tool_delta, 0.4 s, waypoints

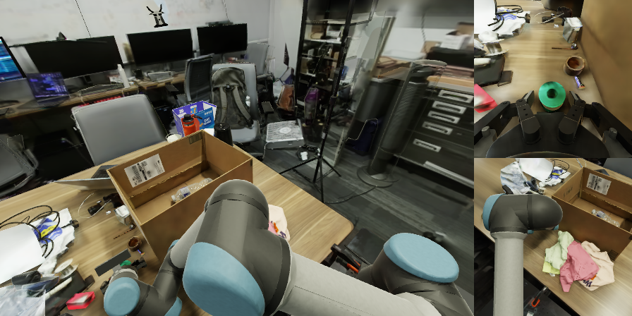R -438 742 369, -47 68 57, 77 0 63, 68. Camera 765, -3 59 81, 100 5 0

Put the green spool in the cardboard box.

R502501501499500501443
